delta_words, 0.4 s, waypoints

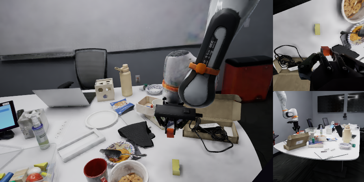R 109 462 581, -5 99 10, -97 -7 23, 32. Camera 607, -3 41 91, 100 8 0

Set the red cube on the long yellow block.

R right 12 down 33 near 49 ccw 2 tipleft 1 close 31
